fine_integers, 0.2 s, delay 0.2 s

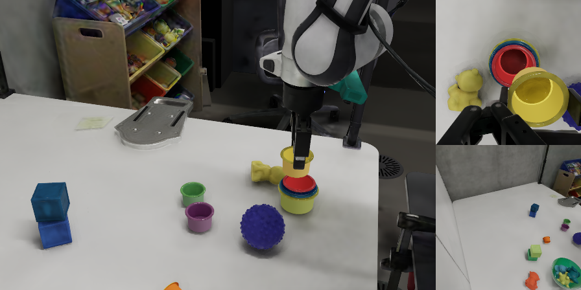R 414 -255 141, -1 -2 -100, -18 98 -1, 65. Camera 355 543 646, 23 -82 -52, -96 -27 0
41376,-25467,14055,2898,-31132,225,6507

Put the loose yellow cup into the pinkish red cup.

40667,-28043,10220,2771,-31293,-87,2543
